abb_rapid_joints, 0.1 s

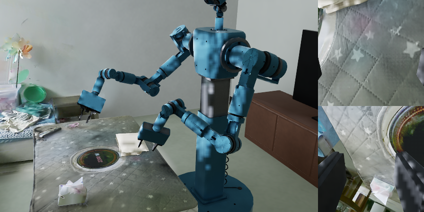R joints 144 -93 67 58 30 -69 -61, 711 -226 181, 52 43 -74, -86 24 -46, 35. L joints -111 -82 149 -106 -27 77 46, 447 82 108, 16 -52 -84, -90 26 -34, 71. Torso joints 201. Base. Camera 955 1492 877, -36 -87 -34, -93 38 0
T_ROB_R: MoveAbsJ [144.5,-93.3,67.2,58.1,30.0,-69.4,-60.5], vmax, fine, tool0;
T_ROB_R: g_MoveTo 35.4;
T_ROB_L: MoveAbsJ [-110.5,-82.3,149.3,-106.4,-27.2,76.7,45.7], vmax, fine, tool0;
T_ROB_L: g_MoveTo 70.8;
Set_torso [201.0];
Set_base [0.0,0.0,0.0];

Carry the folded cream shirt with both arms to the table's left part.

T_ROB_R: MoveAbsJ [144.5,-93.3,67.4,58.1,30.3,-70.4,-59.9], vmax, fine, tool0;
T_ROB_R: g_MoveTo 27.2;
T_ROB_L: MoveAbsJ [-110.5,-82.3,149.2,-106.2,-27.6,76.7,45.3], vmax, fine, tool0;
T_ROB_L: g_MoveTo 31.5;
Set_base [0.0,-0.2,0.0];
